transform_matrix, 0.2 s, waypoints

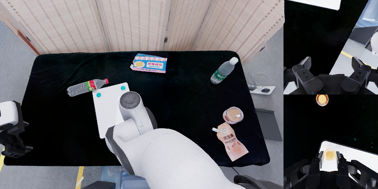R 416 58 61, -2 2 -100, -60 80 3, 27. L 284 409 308, -3 -2 -100, -86 -51 3, 85. Camera 245 -6 859, 39 4 -92, 8 -100 -1
right matrix: -0.802 -0.598 -0.016 0.416 -0.598 0.801 0.020 0.058 0.001 0.025 -1.000 0.061; gripper: 0.027
left matrix: 0.511 -0.859 -0.026 0.284 -0.860 -0.511 -0.016 0.409 0.000 0.030 -1.000 0.308; gripper: 0.085

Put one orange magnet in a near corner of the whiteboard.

right matrix: -0.806 -0.592 0.003 0.426 -0.592 0.806 -0.004 0.071 0.000 -0.005 -1.000 0.039; gripper: 0.000
left matrix: 0.512 -0.858 -0.026 0.284 -0.859 -0.512 -0.016 0.409 0.000 0.030 -1.000 0.308
